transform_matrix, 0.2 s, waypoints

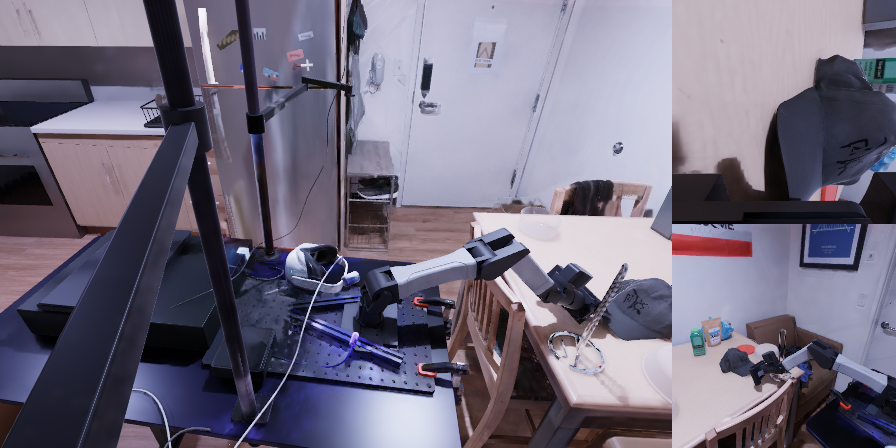R 681 190 33, 81 31 -49, 49 11 87, 39. Camera -4 -630 831, -11 83 -54, 99 13 0
matrix: -0.320 0.486 0.813 0.681 0.946 0.109 0.306 0.190 0.060 0.867 -0.495 0.033; gripper: 0.039

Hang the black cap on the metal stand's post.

matrix: -0.315 0.432 0.845 0.697 0.947 0.084 0.310 0.196 0.063 0.898 -0.436 0.034; gripper: 0.041
